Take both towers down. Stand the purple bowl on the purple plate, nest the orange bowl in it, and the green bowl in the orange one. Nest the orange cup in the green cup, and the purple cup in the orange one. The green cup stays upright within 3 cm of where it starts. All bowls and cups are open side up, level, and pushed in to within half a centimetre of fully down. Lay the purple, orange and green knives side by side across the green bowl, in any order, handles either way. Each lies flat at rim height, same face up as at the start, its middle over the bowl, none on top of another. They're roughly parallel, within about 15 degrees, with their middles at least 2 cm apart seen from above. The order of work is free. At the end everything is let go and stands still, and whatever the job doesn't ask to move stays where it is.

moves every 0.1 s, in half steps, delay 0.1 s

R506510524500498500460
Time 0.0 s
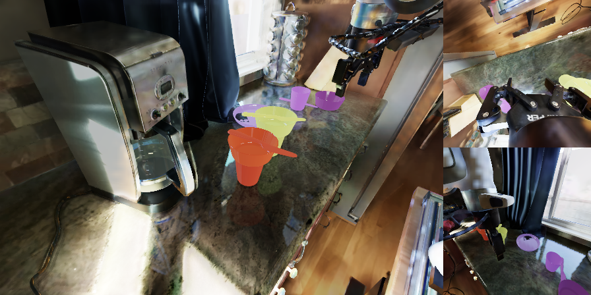C537 R590562398512599511415516450088e642459294

R511520548499496498460
R518530574501492497460
R522534595502490495460
R522530590502490495467
R520530596502488495477
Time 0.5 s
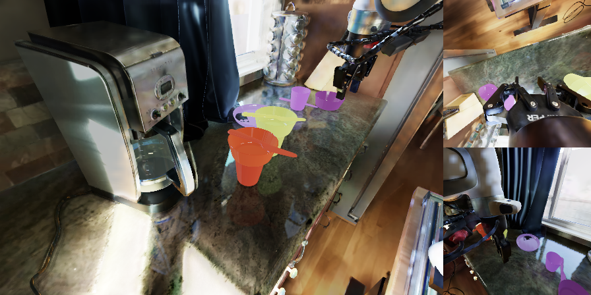C537 R592566405512599512416516448051e639459299

R520530600502486495486
R520524591502486495500
R522526595503486492500
R522528599503484492500
R519522589504486494500
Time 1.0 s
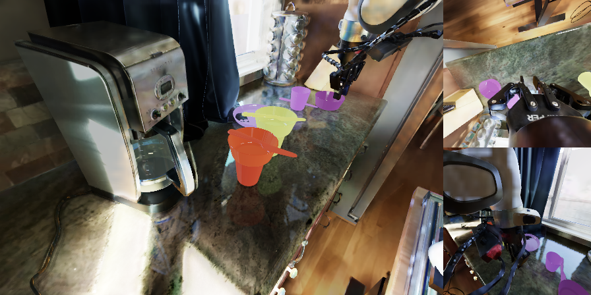C537 R595572420513598513420518442032e632458312

R522526595504486494500
R524528600504484494500
R522524590504486494500
R522526595503486492500
R522530599501486493500
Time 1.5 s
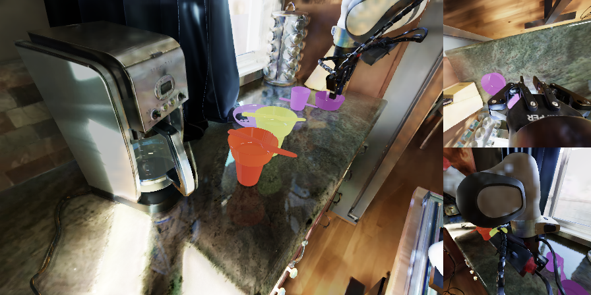C537 R598577432514598514424520438032e627460323

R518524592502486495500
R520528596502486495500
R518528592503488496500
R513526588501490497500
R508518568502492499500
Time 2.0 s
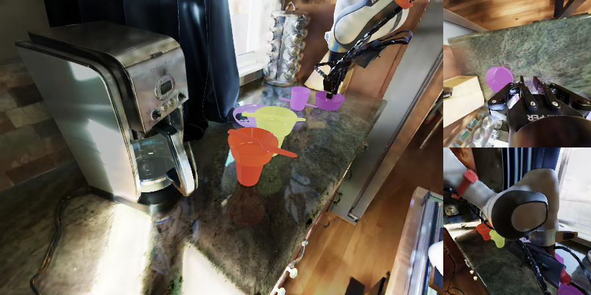C537 R602583445517597516430523432032e622464334

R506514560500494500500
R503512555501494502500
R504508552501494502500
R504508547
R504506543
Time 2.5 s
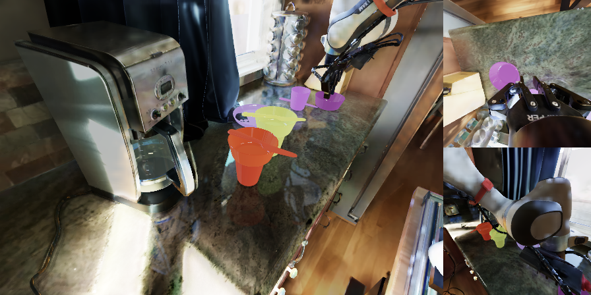C537 R604586453517597517432524430032e620467341

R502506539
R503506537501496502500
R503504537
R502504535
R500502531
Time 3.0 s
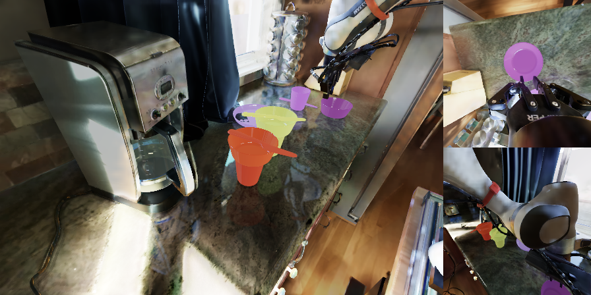C537 R605588457518597517433524430032e618469344

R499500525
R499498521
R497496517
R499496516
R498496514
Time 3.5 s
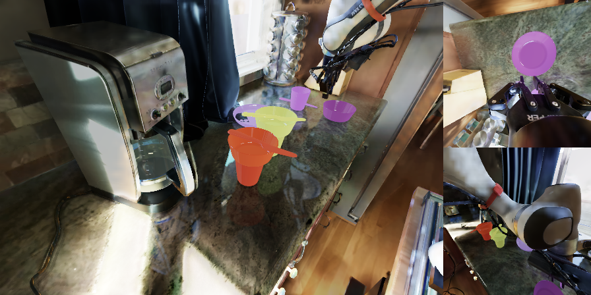C537 R605588459518597517434524429032e618470345

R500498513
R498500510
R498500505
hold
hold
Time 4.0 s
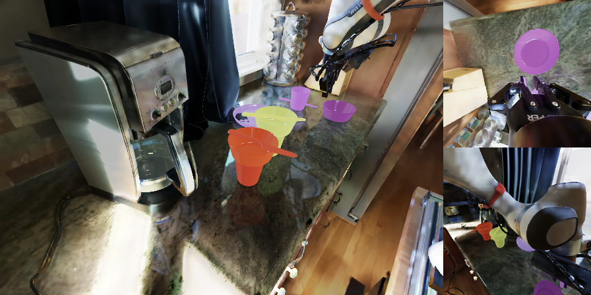C537 R605588461517597517434524429032e618470346

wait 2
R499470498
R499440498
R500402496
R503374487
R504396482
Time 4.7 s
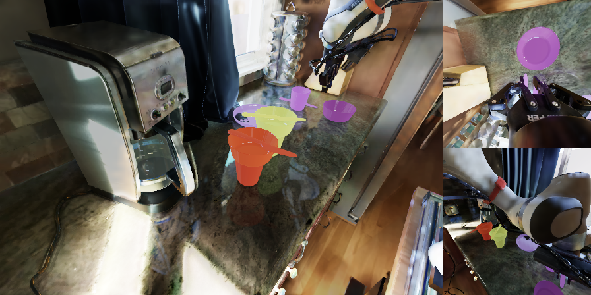C537 R604581463516597519434525429032e618470345

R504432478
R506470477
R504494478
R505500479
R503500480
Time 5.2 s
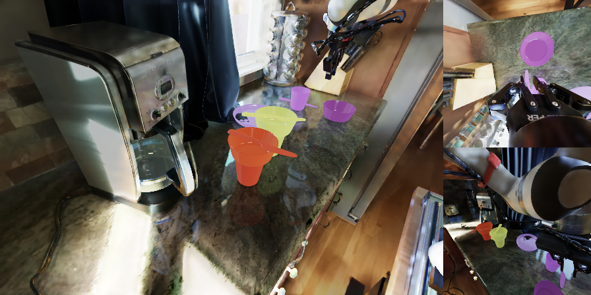C537 R604571463516597519434525429032e620467341

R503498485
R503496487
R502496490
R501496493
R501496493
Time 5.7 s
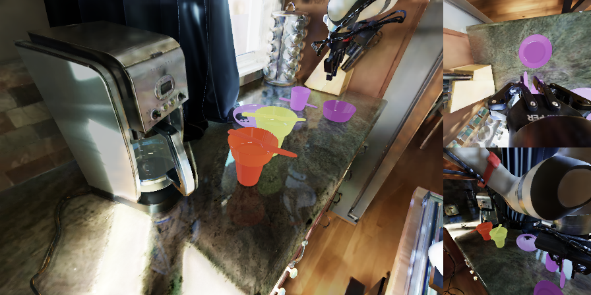C537 R605571461517597517434524429032e621467340

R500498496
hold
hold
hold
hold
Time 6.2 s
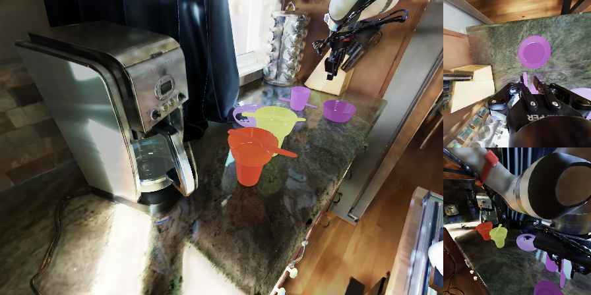C537 R605570460516597517434524429032e621466339

hold
R500514482
R500526464
R498542443
R497548429
R498538440
R500536439506500499500
